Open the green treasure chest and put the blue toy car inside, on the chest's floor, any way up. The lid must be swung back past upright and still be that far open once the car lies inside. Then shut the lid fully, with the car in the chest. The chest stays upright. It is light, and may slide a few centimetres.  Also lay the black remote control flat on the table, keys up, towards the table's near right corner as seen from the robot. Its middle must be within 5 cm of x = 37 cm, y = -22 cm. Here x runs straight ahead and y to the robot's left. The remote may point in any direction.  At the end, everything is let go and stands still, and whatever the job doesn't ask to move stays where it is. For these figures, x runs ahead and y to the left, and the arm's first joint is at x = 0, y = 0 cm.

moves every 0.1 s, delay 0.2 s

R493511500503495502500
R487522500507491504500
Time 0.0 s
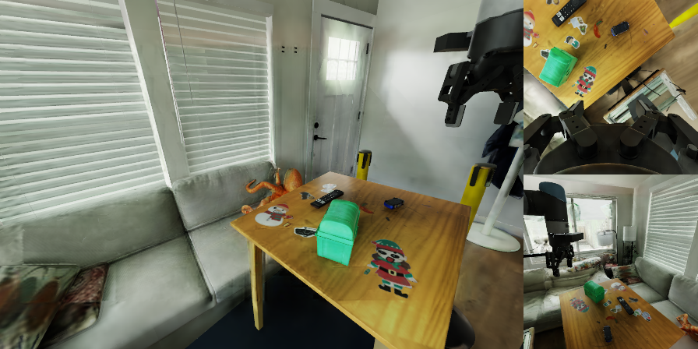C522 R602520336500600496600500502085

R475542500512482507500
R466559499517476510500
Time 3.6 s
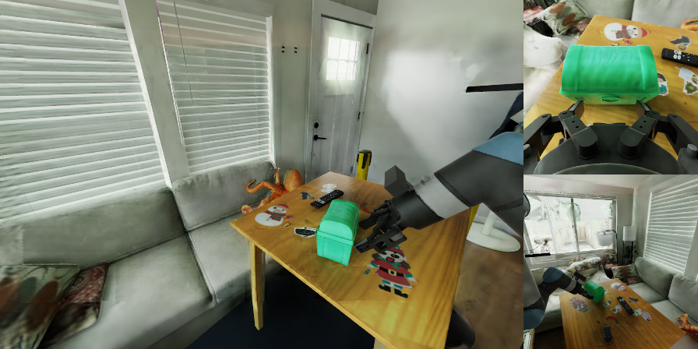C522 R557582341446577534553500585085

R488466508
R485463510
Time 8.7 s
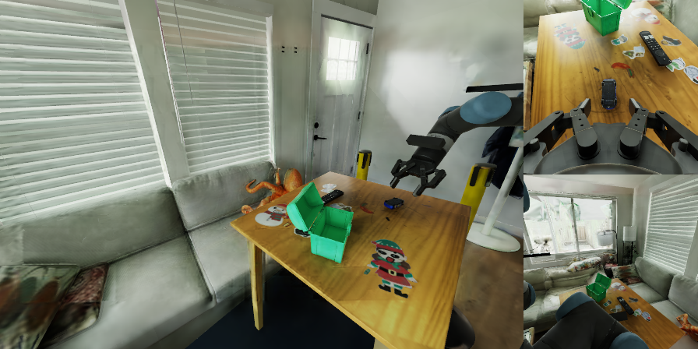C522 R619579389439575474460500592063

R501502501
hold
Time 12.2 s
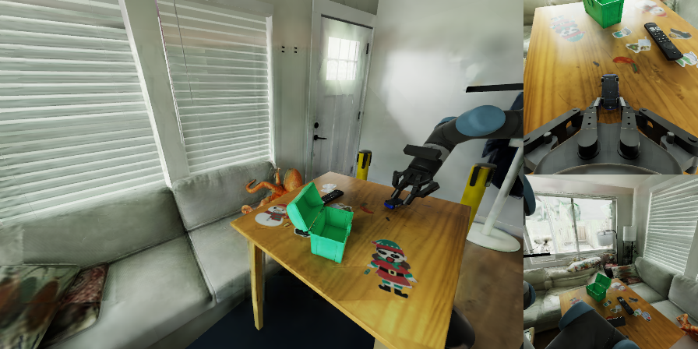C522 R617586388440575474459499591028

R447447471514484484490
R432450462517481481490
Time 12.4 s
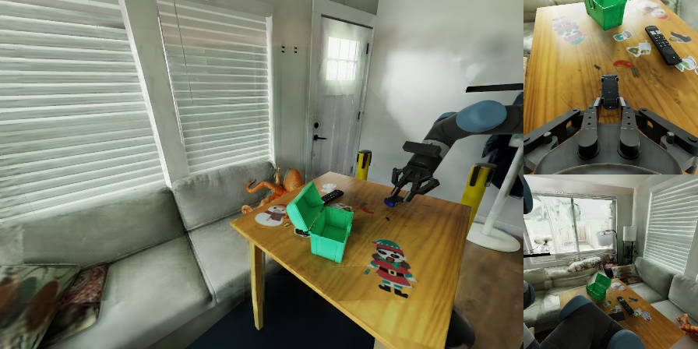C522 R614581386444578474456499590028

R420459455519479480490
R413466451520477479490
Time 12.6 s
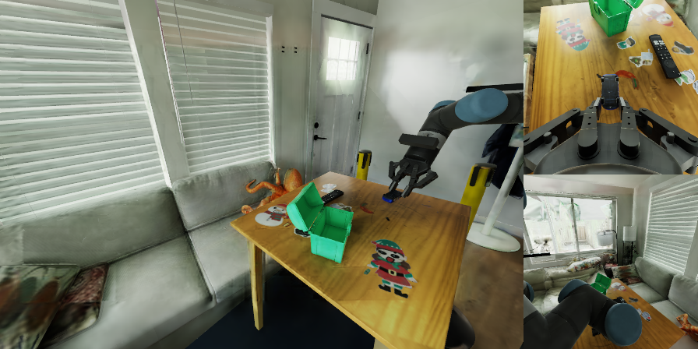C522 R608575383451583475450497587028

R409471449520477478490
R407474448520477478490
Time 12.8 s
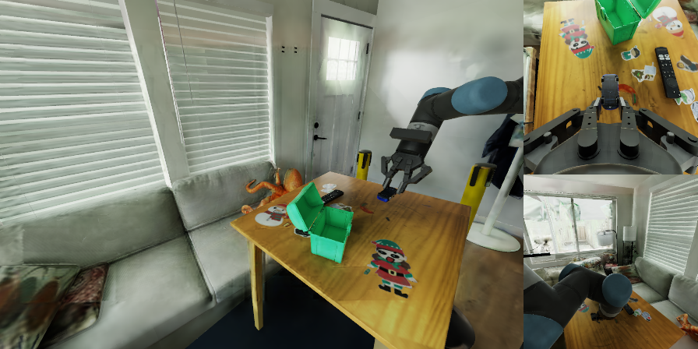C522 R598570378461589477442495581028

R406476447520477478490
R405477447521477479490
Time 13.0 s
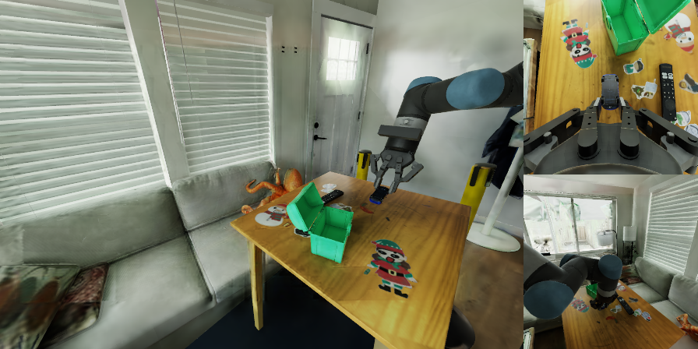C522 R587567372472594481434496575028

R406482449519480481490
R407487450517482484490
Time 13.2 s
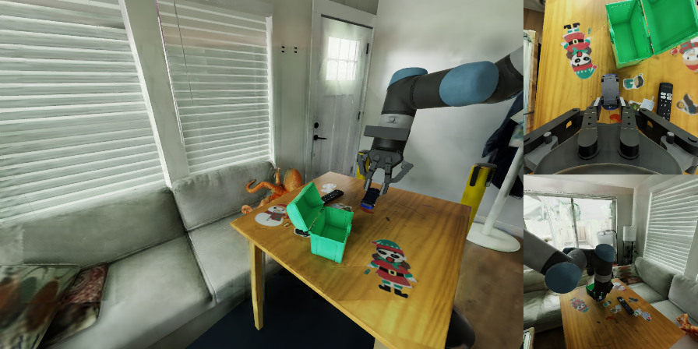C522 R576565365483598486426497568028

R419493457513487488490
R431498463509490492490
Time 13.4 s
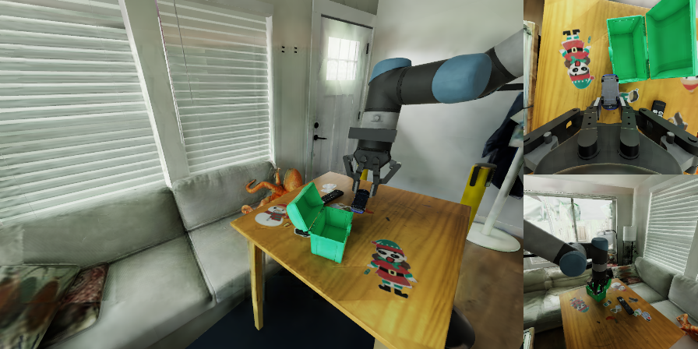C522 R565563359492599492421498561028

R452500475506494495490
R469500484504496497490
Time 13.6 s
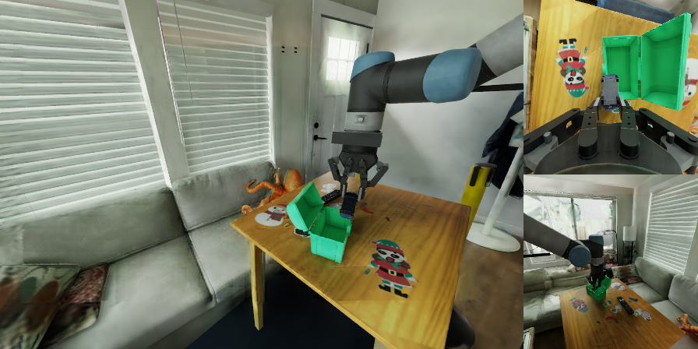C522 R555562354497600497417499556028

R482500492502498499490
R490499496
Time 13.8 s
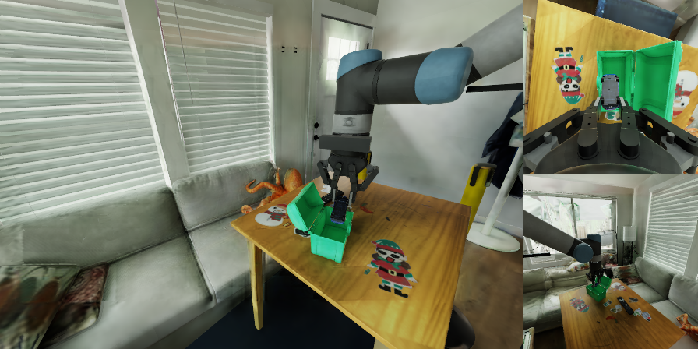C522 R551563352499600499416500555028

R494499499
R496499500
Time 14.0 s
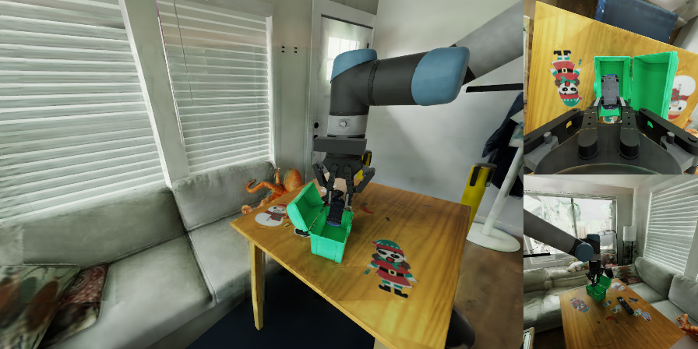C522 R548563350500600500416500554028

R497499501
hold
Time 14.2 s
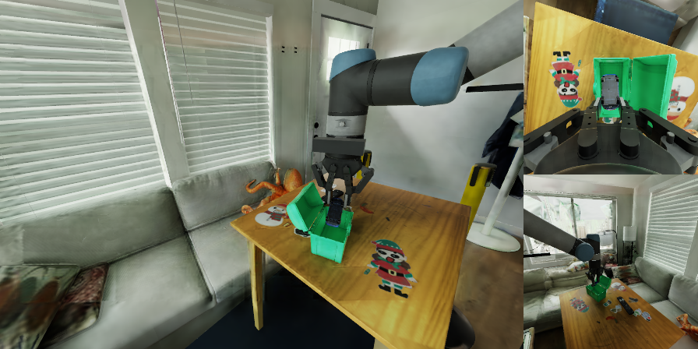C522 R548563350500600500416500554028

hold
hold
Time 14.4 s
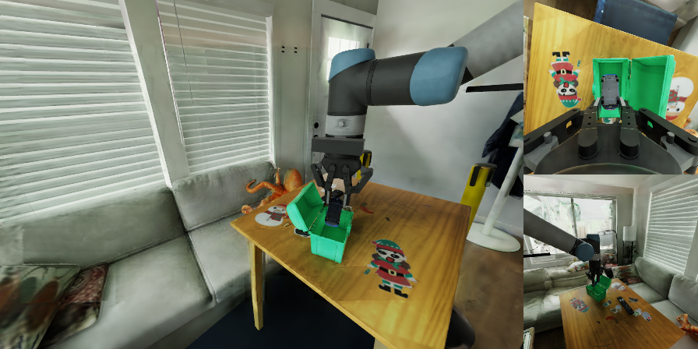C522 R547563350500600500416500553028

hold
hold
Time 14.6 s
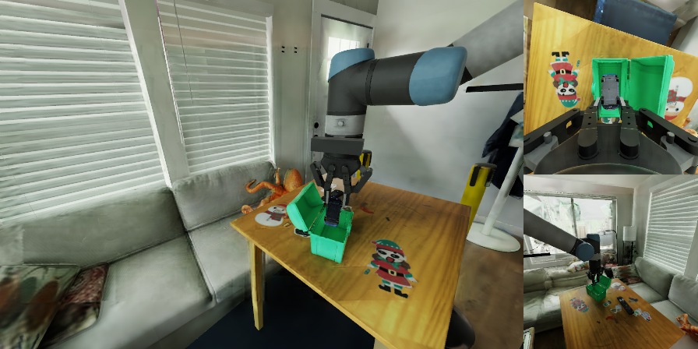C522 R547562351500600500416499553028

hold
R501512500
R500524501
R501536501
R501544501
R501544500
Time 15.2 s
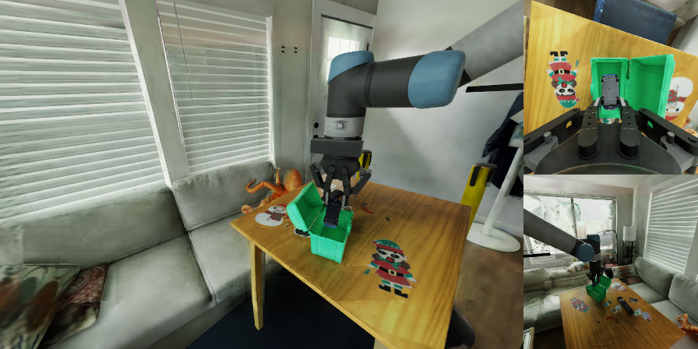C522 R547565351499600500416499554028

R501541499
R502530499
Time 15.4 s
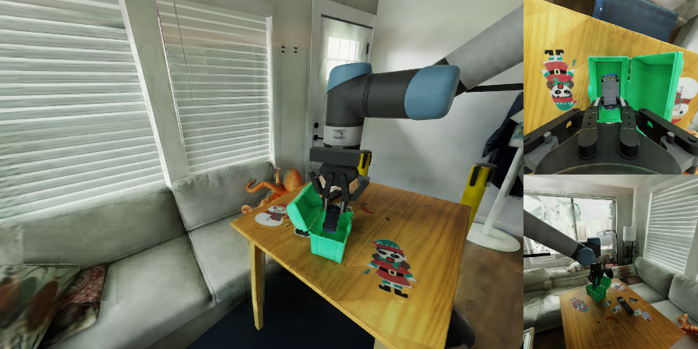C522 R547570351499600500416499554028

R502520498
R502512498
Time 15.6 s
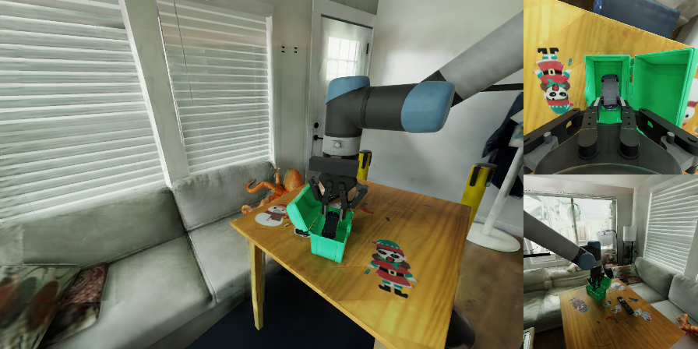C522 R547575351499600500416499554028

R502507498
R502504498500500499514
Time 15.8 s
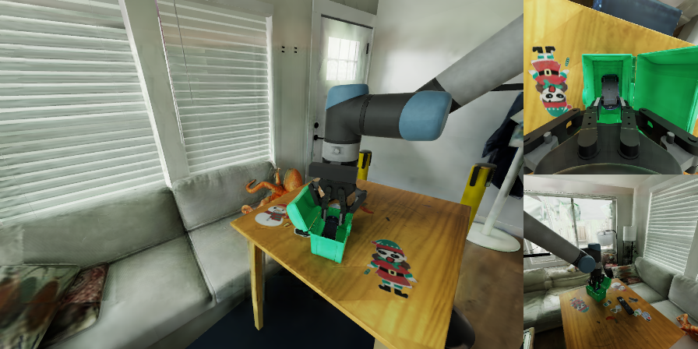C522 R547577351499600501416499554028

R502503498500500499510
R501501499500500499510
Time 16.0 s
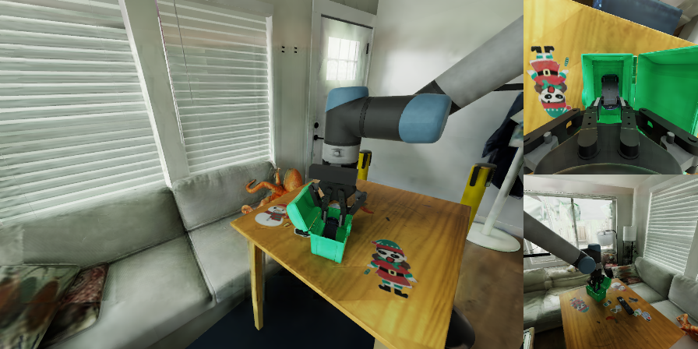C522 R547578351499600500416499554028

R501500499500500500510
R500500500500500500510
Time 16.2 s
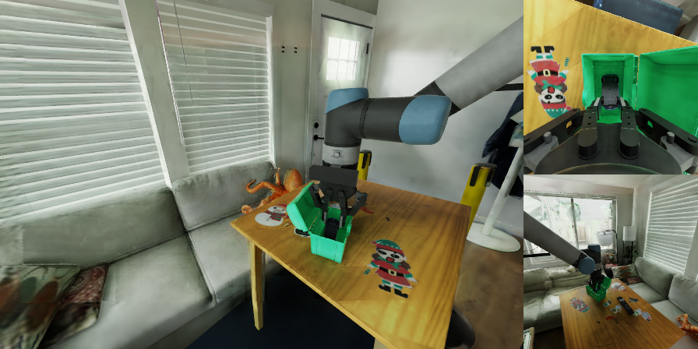C522 R547578351500600500416500554028

hold
hold
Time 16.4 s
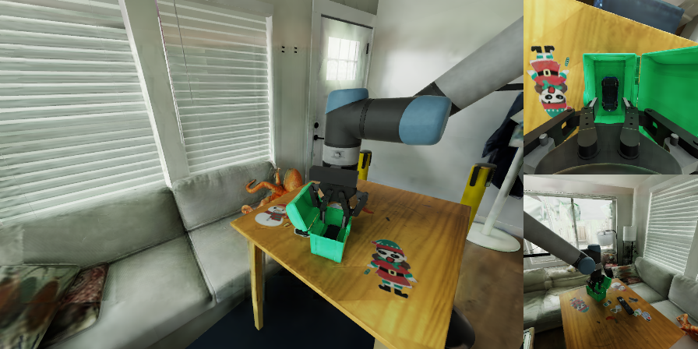C522 R547578351500600500416500554038

hold
hold
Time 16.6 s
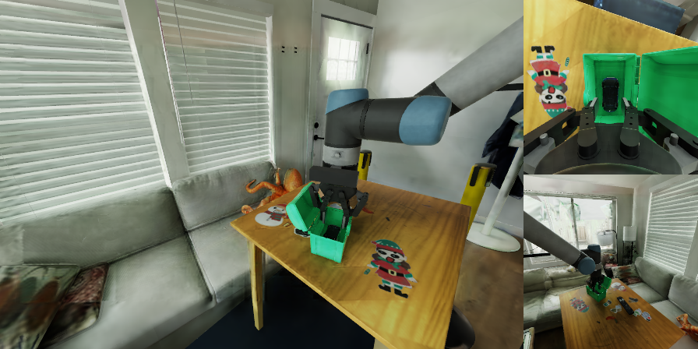C522 R547578351500600500416500554038

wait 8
R499487500500503500500
R499475500500507500500
R496464501500519500500
R492457502500530500500
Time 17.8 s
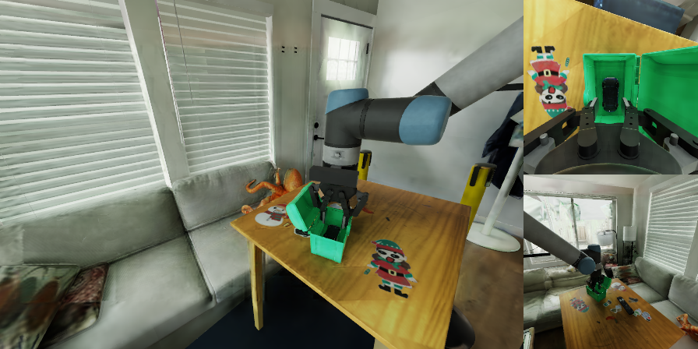C522 R547577351500600500416500555038

R487453503500541500500
R484452504500549500500
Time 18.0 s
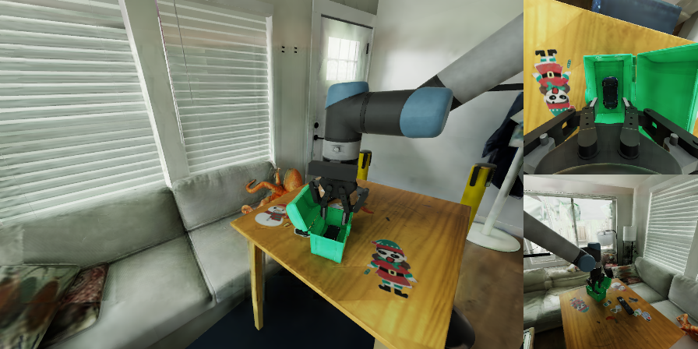C522 R547573351500600500421500561038

R481453505501554500500
R479454506501557500500
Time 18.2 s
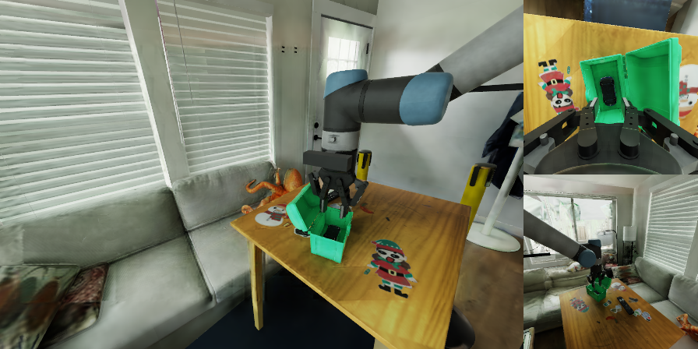C522 R545568351500600500433501574038

R475458509501557500500
R473463511501557500500
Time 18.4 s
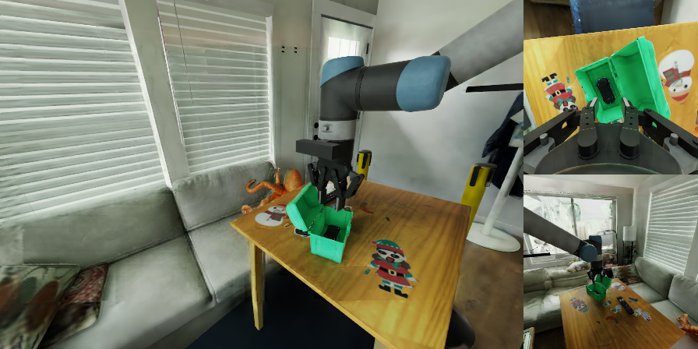C522 R543562352501600499452501588038

R463471519501557500515
R454479525501557500515
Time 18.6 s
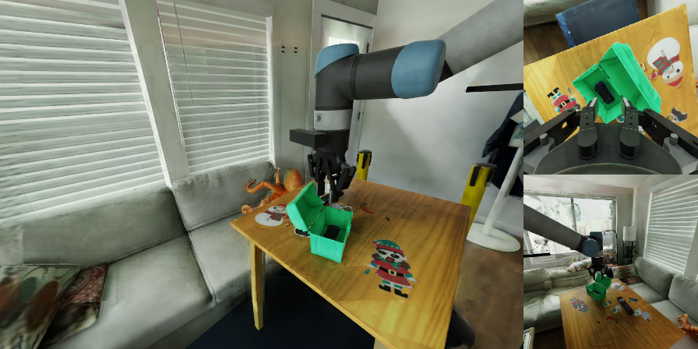C522 R540557353500600500474500597038

R445488532500558500527
R439495536500558500527
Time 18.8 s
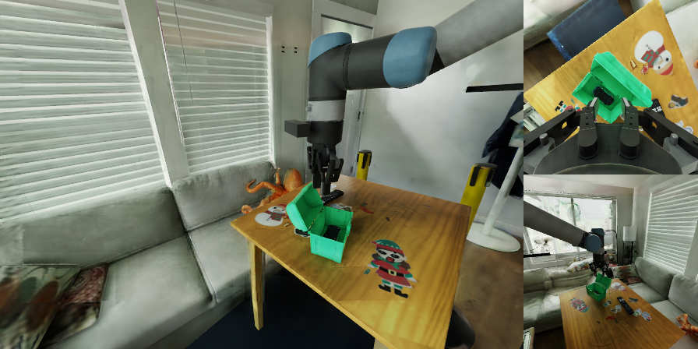C522 R536554355500600500497500600038

R447513532500549500525
R456530526500540500516
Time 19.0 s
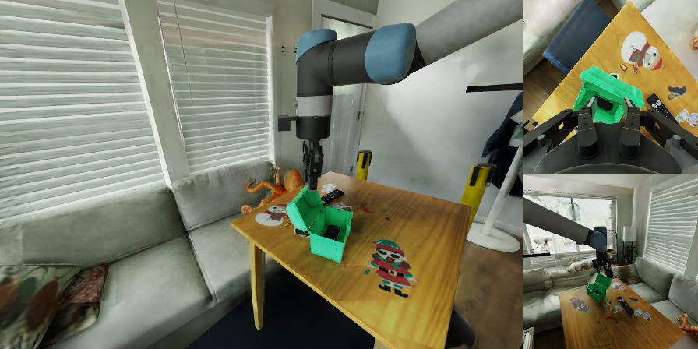C522 R529553359500600500521500598053

R472550516500526500511
R485566508500516500505
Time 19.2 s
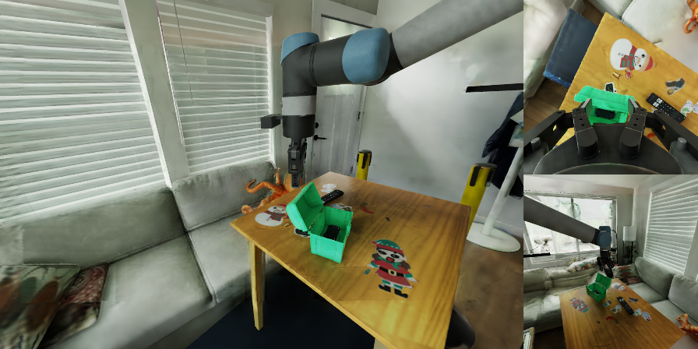C522 R524553363500600500537500593062

R500558499500508500500
R512545492500504500500
